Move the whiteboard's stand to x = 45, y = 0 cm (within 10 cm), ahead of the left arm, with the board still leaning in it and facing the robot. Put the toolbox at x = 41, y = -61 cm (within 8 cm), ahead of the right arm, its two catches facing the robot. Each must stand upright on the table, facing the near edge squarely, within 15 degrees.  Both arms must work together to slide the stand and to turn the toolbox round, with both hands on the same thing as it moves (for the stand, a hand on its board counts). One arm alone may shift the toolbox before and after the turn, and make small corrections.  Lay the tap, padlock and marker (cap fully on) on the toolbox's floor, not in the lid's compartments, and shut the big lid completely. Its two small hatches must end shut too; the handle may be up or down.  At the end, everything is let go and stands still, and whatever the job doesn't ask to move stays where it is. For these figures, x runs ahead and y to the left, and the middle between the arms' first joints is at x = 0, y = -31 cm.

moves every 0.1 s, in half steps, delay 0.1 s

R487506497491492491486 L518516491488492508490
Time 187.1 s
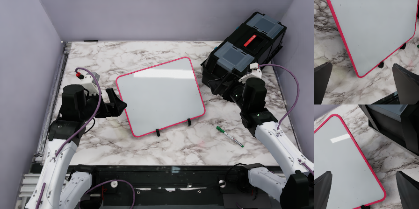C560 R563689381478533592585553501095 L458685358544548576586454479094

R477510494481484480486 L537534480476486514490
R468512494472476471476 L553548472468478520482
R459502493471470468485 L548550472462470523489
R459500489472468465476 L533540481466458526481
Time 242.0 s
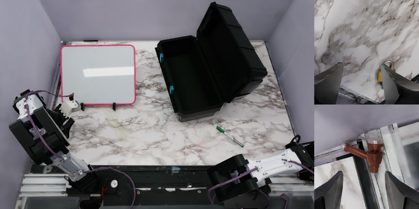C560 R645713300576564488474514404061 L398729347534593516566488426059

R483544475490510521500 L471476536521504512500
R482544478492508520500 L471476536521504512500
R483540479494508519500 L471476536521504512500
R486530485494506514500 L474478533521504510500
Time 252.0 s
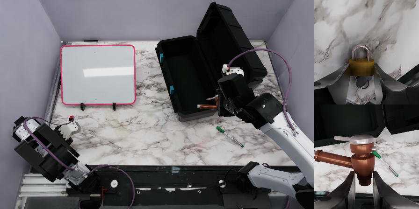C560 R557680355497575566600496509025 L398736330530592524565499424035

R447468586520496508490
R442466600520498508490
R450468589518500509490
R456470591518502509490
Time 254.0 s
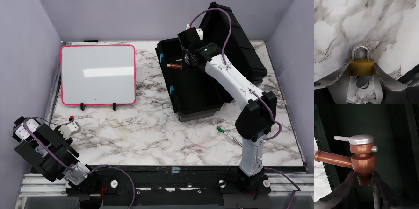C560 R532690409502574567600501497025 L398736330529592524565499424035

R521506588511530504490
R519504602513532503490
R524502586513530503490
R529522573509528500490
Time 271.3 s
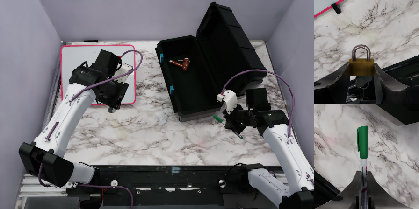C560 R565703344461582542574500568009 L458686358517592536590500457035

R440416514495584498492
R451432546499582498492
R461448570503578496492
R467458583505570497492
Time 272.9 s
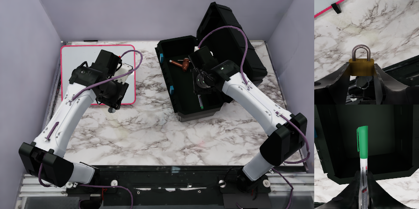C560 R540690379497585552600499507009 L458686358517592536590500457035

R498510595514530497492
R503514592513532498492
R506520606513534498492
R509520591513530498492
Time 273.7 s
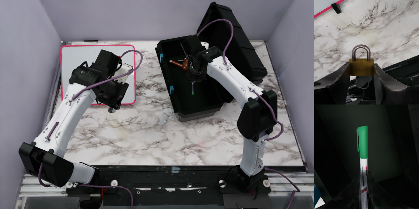C560 R539703401508586550599499485009 L458686358517592536590500457035

R514542569512524497492
R512552556512520497492
R508548556514518497492
R509566549513516496492
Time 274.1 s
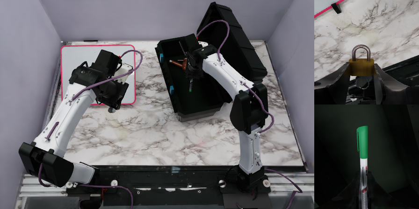C560 R539709406510587549598500480009 L458686358517592536590500457035

R510576539513514494492
R511576530513512494492
R509552531513512494492
R508538534515510495492
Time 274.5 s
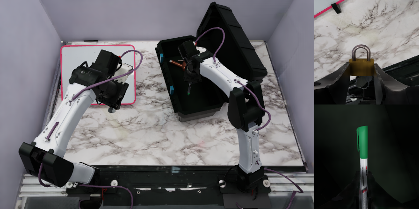C560 R539721407512587548598499479009 L458686358517592536590500457035

R508530534515510495492
R510534529513510496492
R512536525511510495492
R512534525510510493492
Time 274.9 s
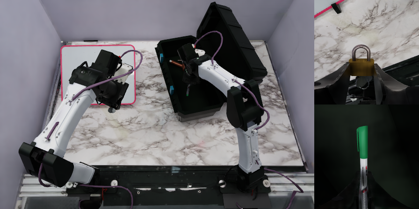C560 R539724408511586549598500479009 L458686358517592536590500457035

R513530522510510493492
R513526522511510495492
R514526520510510493492
R514526520510510493492
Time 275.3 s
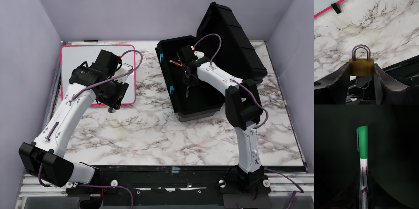C560 R539727408511586549598500479009 L458686358517592536590500457035

R513520522510510493492
R514518520510510493492
R516512519510510493492
R515510517510510493492
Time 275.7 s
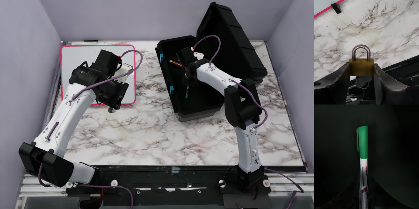C560 R538729409511586550598500479009 L458686358517592536590500457035

R515508517508510494492
R517508516508510494492
R514506515508508494492
R512506510506506495492
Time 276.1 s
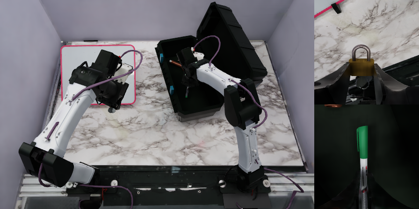C560 R539730410513585552597500476009 L458686358517592536590500457035

R507504505503504496492
R504500503
hold
hold
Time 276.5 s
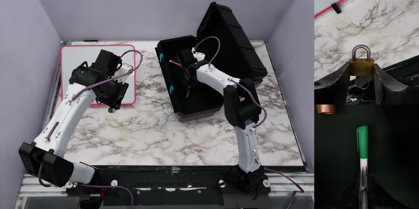C560 R540731411516584553597498474009 L458686358517592536590500457035

R497496499
R497496499
R497496499
hold
R498496501
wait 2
R498496501
R498496501
hold
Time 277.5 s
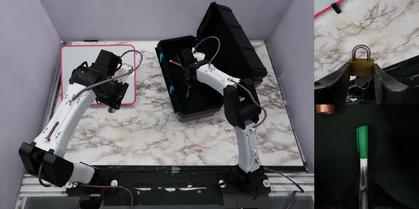C560 R540730411516584552597498474009 L458686358517592536590500457035

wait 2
R498500501500500500522
R498500501500500500522
R497500499500500500519
hold
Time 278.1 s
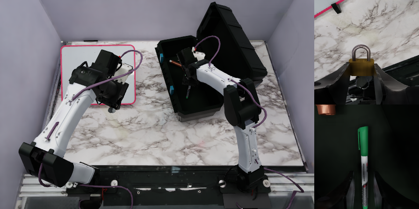C560 R540730411516583553597498474029 L458686358517592536590500457035

R499504498
R499504498
R499504498
R499474494
R497442490
R497424490
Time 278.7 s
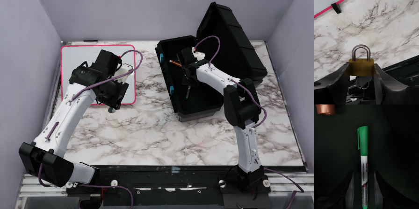C560 R541728411516584551597497474029 L458686358517592536590500457035

R497402490
R499388485
R500386482
R498372479508498503500
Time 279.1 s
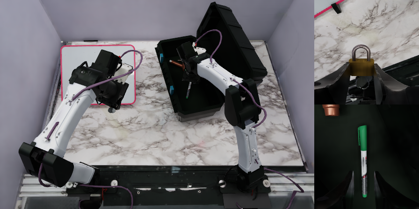C560 R541718411517585550596497474029 L458686358517592536590500457035

R499368476510496502500
R498374472510496502500
R497372470515492504500
R497374466517488503500
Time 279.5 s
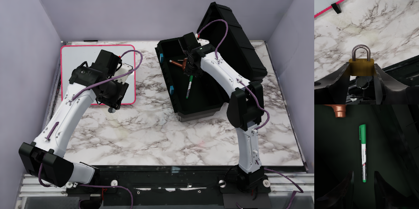C560 R540706410515584553597499474029 L458686358517592536590500457035

R498372463520484504500
R498390470519486502500
R497392470521482503500
R494392470524480504500
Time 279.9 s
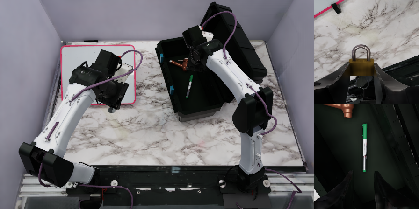C560 R541691406511579560598502479029 L458686358517592536590500457035

R493384468527476505500
R492400470524480504500
R491398473527478505500
R489402474527478505500
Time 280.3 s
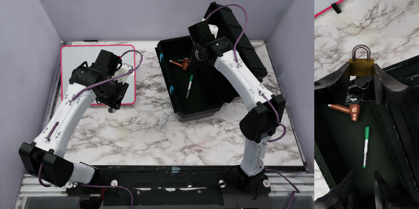C560 R542679403506574567599506485029 L458686358517592536590500457035

R489398472528476506500
R488408475525478506500
R488402475528478506500
R487398473528476506500
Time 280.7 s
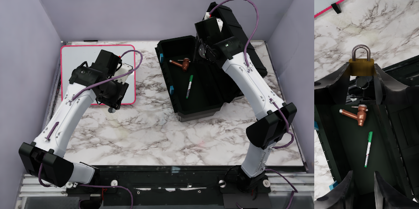C560 R542667400499567574599508494029 L458686358517592536590500457035

R486388471530474507500
R486398476529478508500
R486384476533478508500
R488376475537476511500
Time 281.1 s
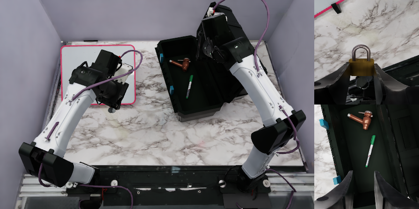C560 R542659398493562578600509501029 L458686358517592536590500457035

R487366473538474510500
R489380477534478510500
R508378480534480515500
R525386483531480518500
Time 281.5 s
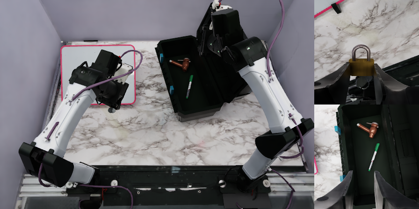C560 R542646395483552584598513512029 L458686358517592536590500457035

R542386486531480523500
R537398489529484519500
R544412494527486523500 L527500509505500496490
R549430500523486524500 L555500517507502492490
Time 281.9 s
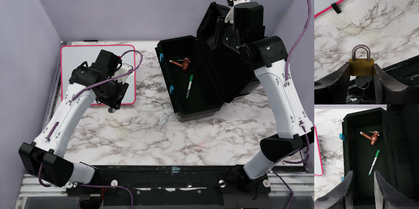C560 R549638395478546586597519515029 L458686358517592536590500457035

R564442509520488528500 L580500527513502489490
R557456508518492522500 L572502529511500490490
R547464506513488522500 L573498535514496488490
R544466507512486525500 L574494542516492488490
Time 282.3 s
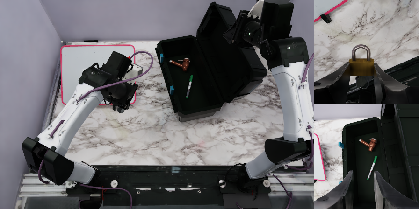C560 R562635397475541588595528514029 L468687359521590537588498453035

R556466510512488530500 L586492544520494486490
R550470511512492525500 L578492540516496488490
R544474512511490523500 L579486543520494486490
R542476513511486523500 L579482548521492483490
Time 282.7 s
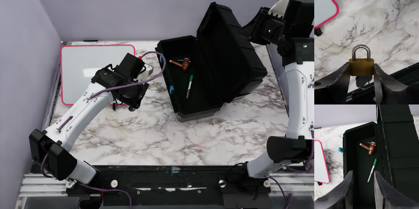C560 R574634399472537589591539512029 L478689362524588541588498453035

R558478518511488526500 L592480551522494482490
R553484521509490522500 L580480545519496484490
R549486523507490523500 L581480547521496483490
R545480520510488524500 L584478548521494483490
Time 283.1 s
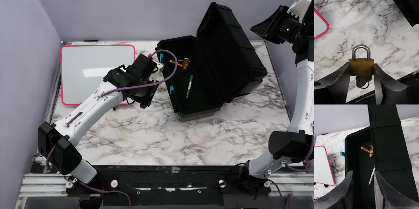C560 R586635402469535589586549510029 L489689366528585545588496453035

R559470520512488525500 L595478549522494482490
R552466515514490520500 L584478544521496483490
R545476520513490522500 L585478545521496483490
R539490521511488526500 L586476547522494482490
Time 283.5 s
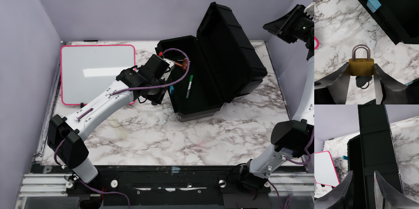C560 R598635406466531589579561510029 L501690370531581550588495453035

R549498527509488531500 L602472553526494481490
R540498523508490525500 L584476544522496482490
R526516525506490526508 L584476544520496481490
R505526524505488529508 L583472546522494480490
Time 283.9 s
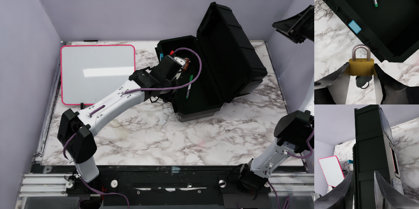C560 R607638409463527589571570508031 L511691373535577554587495451035

R504538527504488531507 L601468551525494479490
R502526521505490524500 L585472541522496480490
R503530523505492524507 L586478538520498481490
R499540525504492527507 L586478543520496481490
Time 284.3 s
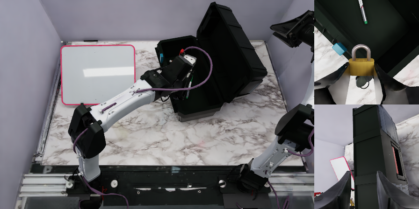C560 R607647413457523587558581507041 L523692377538572558587494451035

R494558528502490532505 L599476552522496480490
R494542521503492523500 L583476542520496481490
R494542523505492524507 L572500538511496486490
R492542524505492524507 L559518542506496490490
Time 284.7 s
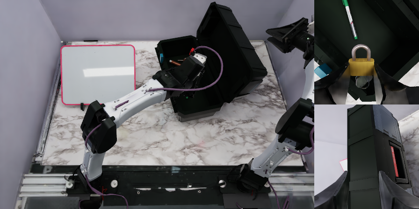C560 R608656417454521586547588503045 L533694381541568561586493450035

R491554527505490529505 L563530551503496492490
R488568530501490533507 L556550550497498495490
R485572529501490533507 L547562546493498499490
R482566527501490533505 L540564541490500498490
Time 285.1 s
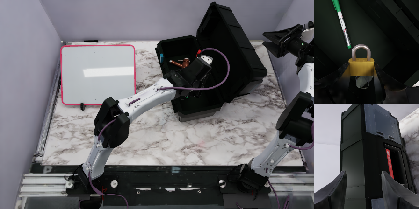C560 R608668421451517586532595499056 L540704386539571559587493450035

R481534516506490522500 L527536533494498496490
R470534512506488522506 L519538531492498497490
R460542509507488523506 L519542529491498500490
R453562510504486527500 L526550534488500499490
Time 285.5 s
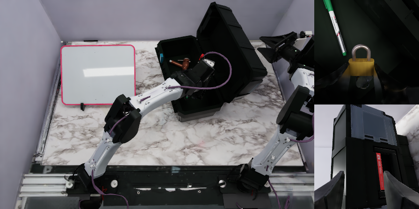C560 R607678425449511585517599497061 L544713390538574555587492451035

R459556507502488521500 L519544526491500500490
R457556503503488521500 L511548517489500501490
R452546497505488520500 L506538513492500502490
R446550495508488521500 L513530518
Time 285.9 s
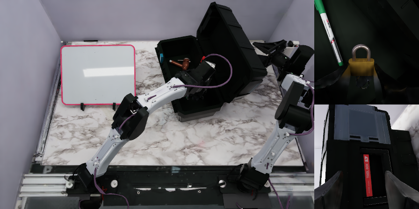C560 R604688427446508584506600494061 L545722392536579551587493451035

R448550494505488520500 L514522520498498496490
R452546493506488517508 L511526519496498497490
R458532492507490514508 L512520521
R462522492510492511506 L510514520
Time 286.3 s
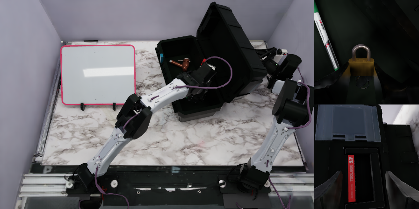C560 R599699427443503582494599492069 L547728393535580549587492451035

R462520490509492509500 L506512517498498496490
R464520491506492508500 L508508516
R469516491505494506500 L510508515
R471514492506494504500 L506508513
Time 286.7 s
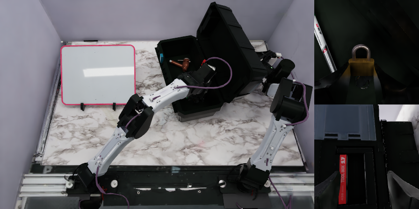C560 R596702427442500581489599492069 L547730394534581548587492451035

R473514491506496504500 L507504514498498496490
R473516491504494505500 L507504514
R472518489504494505500 L508506516
R475514490504496503500 L503506512
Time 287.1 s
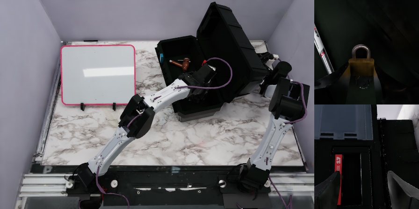C560 R595704427441498581487599492069 L548732394535581548587492451035

R477506489 L503500510
R479502490 L503496510
R480498492505496497500 L503492512
R482500491 L503492512
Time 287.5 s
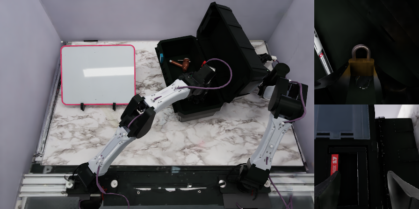C560 R594705427441498580486599492069 L548733394534581547587492451035

R482500491 L503492512
R483500493 L503494510
R488498495 L501498506
R496496497
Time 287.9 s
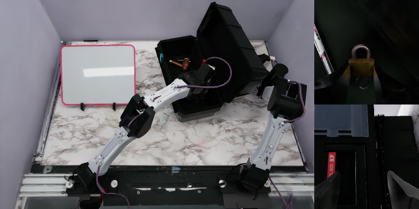C560 R592706426439497579486599493069 L548732396535581548587491452035

R501496497
hold
hold
L503498501
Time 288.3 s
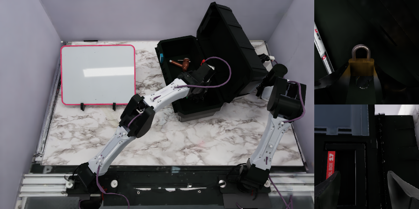C560 R592706426439497579487599494069 L547732396535581547587491452035

L503498501
L503498501
L504498500
L503498501
L503498501
L503498501
hold
R485496510 L503498501500502500516
R469496518 L502498499500502500516
R461494519 L502498499500502500515
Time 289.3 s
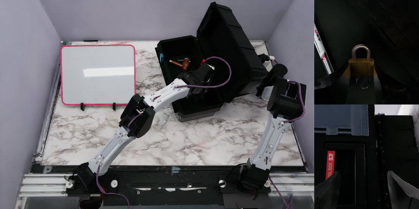C560 R591706426439497579487599494069 L548731396536580548587490452048

R452492519 L498504496
R456488515 L490478489501500502500
R465484510 L484450481504500498500
R480484510501506502500 L480422477507498496500
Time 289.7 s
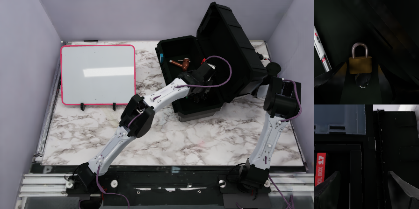C560 R584706428437497578487599493069 L548731396536580548587490451050

R490482507501506502500 L474392475511498495500
R496478506503506501460 L481358480519498489500
R498478505503504501460 L480352478522496487500
R497478504503504501460 L479370475522496489500
